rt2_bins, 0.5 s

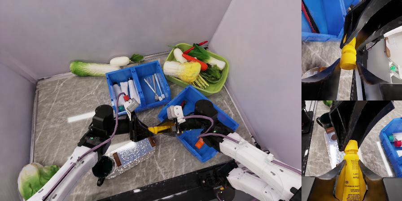R 252 -65 187, 14 98 -16, 99 -15 -4, 24. L 255 -29 187, -6 -97 -23, -68 -13 72, 28. Camera 140 -4 758, 39 -10 -91, -25 -97 0

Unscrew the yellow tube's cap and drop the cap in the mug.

0 126 121 126 128 128 128 255 128 135 130 128 126 128 255
